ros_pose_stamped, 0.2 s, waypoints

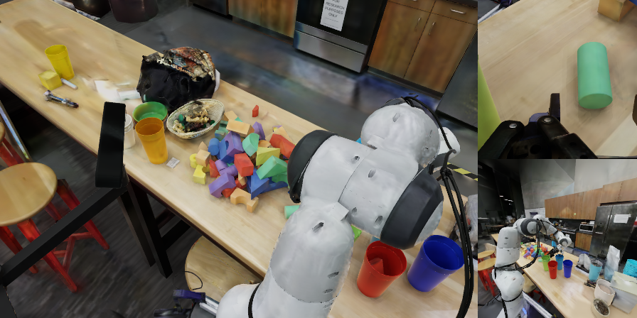R 433 18 84, -44 68 -59, 85 53 -2, 59. Camera -196 -18 871, 61 31 -73, 44 -90 -1
pose: {position: {x: 0.4326, y: 0.0176, z: 0.0840}, orientation: {x: -0.435, y: -0.777, z: -0.214, w: 0.400}}
gripper: {position: 0.0592}

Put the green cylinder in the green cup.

pose: {position: {x: 0.4378, y: 0.0211, z: 0.0768}, orientation: {x: -0.441, y: -0.768, z: -0.229, w: 0.404}}
gripper: {position: 0.0595}
